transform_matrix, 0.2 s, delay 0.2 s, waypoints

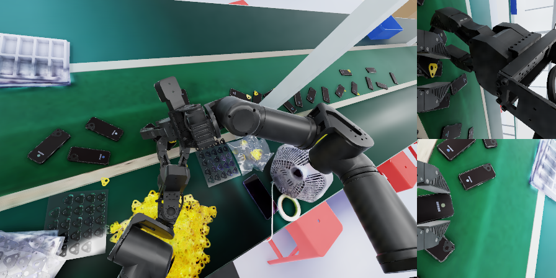R 567 12 85, 44 24 -87, 31 -94 -10, 50. L 511 -39 103, 89 -37 -24, -39 -92 -1, 42. Camera 297 162 691, 26 -46 -85, -38 -86 34
right matrix: 0.842 0.312 0.440 0.567 0.224 -0.944 0.241 0.012 0.491 -0.104 -0.865 0.085; gripper: 0.050
left matrix: 0.223 -0.387 0.895 0.511 -0.100 -0.922 -0.374 -0.039 0.970 -0.006 -0.244 0.103; gripper: 0.042

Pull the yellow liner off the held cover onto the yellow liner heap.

right matrix: 0.842 0.310 0.441 0.567 0.223 -0.945 0.240 0.011 0.491 -0.104 -0.865 0.085; gripper: 0.007
left matrix: 0.224 -0.388 0.894 0.509 -0.103 -0.922 -0.374 -0.039 0.969 -0.009 -0.247 0.097; gripper: 0.035
